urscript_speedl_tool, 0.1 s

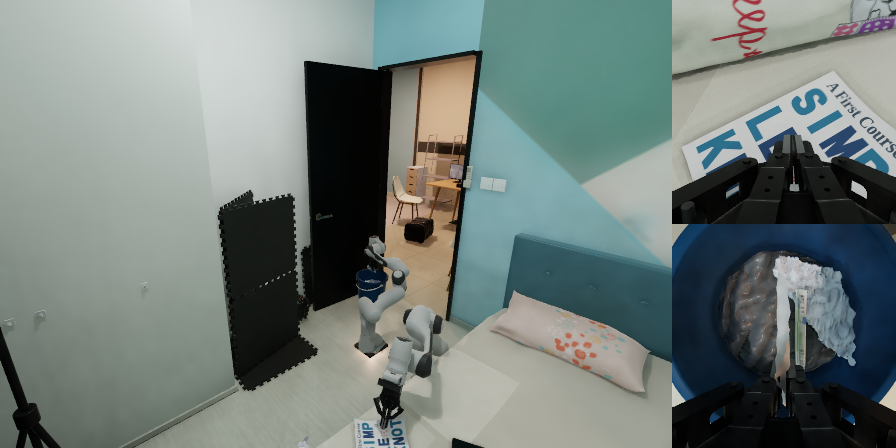R 343 1267 2670, 3 99 13, 76 -11 65, 4. L 189 1123 959, -30 77 -57, -88 -1 47, 1. Camera 1653, 0 30 95, 100 0 0

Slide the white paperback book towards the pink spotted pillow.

speedl(in_tool([-0.009, 0.038, 0.019, 0.00, 0.00, 0.00]), a=5) # right
rq_move(254) # right
speedl(in_tool([0.000, 0.000, 0.000, 0.00, 0.00, 0.00]), a=5) # left
rq_move(255) # left
